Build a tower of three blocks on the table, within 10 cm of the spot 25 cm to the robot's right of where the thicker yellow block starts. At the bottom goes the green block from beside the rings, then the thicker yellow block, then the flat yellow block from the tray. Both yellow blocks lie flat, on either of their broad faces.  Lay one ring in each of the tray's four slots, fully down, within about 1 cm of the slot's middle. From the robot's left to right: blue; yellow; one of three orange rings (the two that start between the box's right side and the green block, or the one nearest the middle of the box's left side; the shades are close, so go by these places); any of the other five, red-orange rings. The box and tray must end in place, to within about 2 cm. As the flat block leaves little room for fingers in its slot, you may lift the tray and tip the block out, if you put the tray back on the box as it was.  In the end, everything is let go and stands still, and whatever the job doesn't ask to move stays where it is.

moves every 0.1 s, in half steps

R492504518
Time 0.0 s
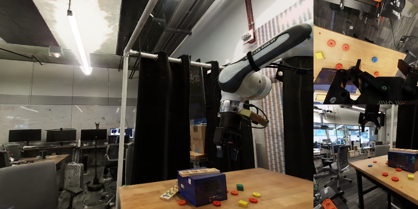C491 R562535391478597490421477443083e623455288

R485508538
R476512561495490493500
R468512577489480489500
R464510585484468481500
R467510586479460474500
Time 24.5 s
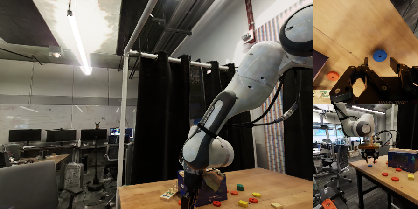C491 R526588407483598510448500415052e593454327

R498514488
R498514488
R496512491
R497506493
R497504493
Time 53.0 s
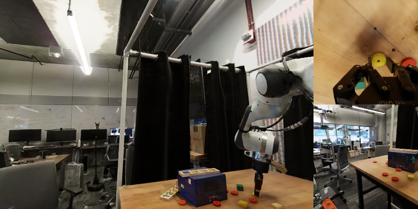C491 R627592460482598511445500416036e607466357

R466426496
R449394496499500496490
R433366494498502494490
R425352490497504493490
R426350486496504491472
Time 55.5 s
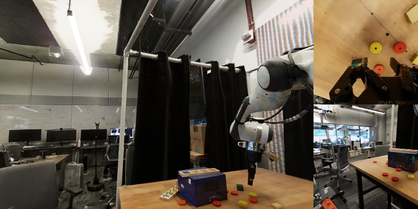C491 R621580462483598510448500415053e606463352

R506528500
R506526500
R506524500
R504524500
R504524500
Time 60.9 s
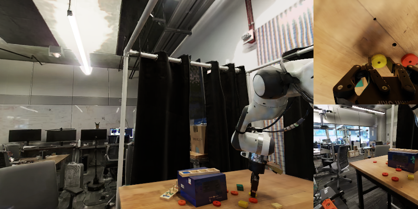C491 R623594462483598511447500415036e605467358

R500494494
R500494494
R500494494
R500494494
R493476492
R486460492
R469432491
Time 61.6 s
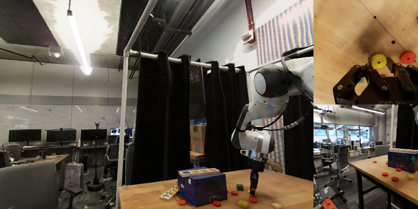C491 R622590462482598511448500415036e605466356

R451408489497502497490
R435394489495504493490
R427386488495504491490
R427382488495504491490
R430380491494504490490
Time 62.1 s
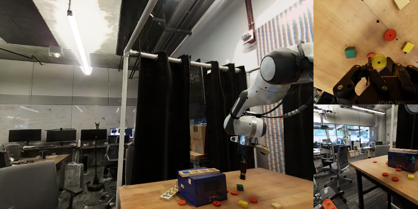C491 R610570460485598509449500414036e604459346

R435390493494506490490
R437400497494506490490
R432430501494506490490
R424454504494506490490
R416478505494504490490
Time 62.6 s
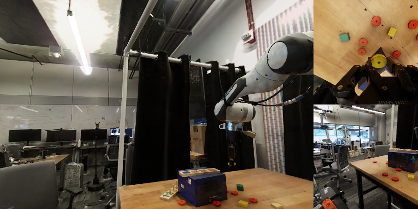C491 R597553458489599506448499415036e603456338

R412492504494504490490
R410498507496504489490
R411502509496504489490
R410504511496504489490
R411508513496504489490
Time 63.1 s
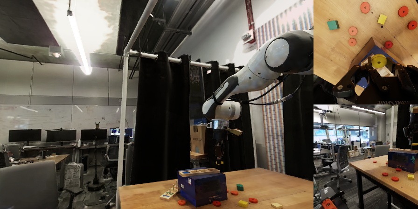C491 R579551456493600503448499415036e600456338

R410510516496506489490
R408514517496506489490
R408516518496504489490
R410516518496504489490
R435516521498504490490
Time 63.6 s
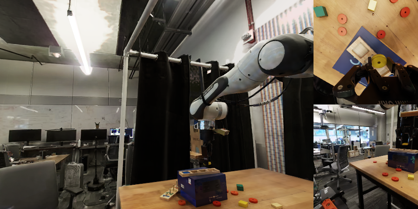C491 R563551455496600501447499415036e595458341

R441516521498504490490
R448518520499504492490
R456516519499504492490
R458518519500504494490
R462520517500504494490
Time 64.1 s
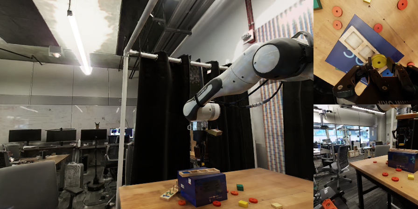C491 R555552455498600500447499415036e592459343

R463520516500504494490
R468522517500504494490
R470522516500504494490
R472522517500504494490
R477520518
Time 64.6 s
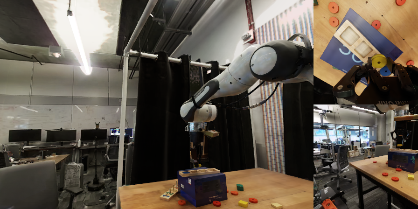C491 R551554455498600500447499415036e591460344

R479522517
R479526517
R481524516
R483522517
R486518518
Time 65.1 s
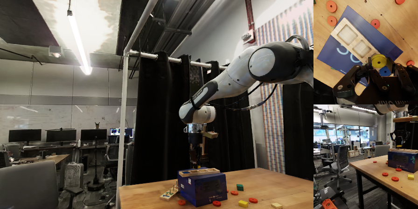C491 R550555455499600499447499415036e590461345

R486516520
R486514520
R486514520
R488514518
R490512513
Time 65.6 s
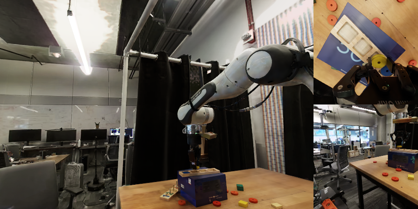C491 R549557456500600500446500416036e588462346

R495506508
R498500505
R501496502
R502496499
R504498499
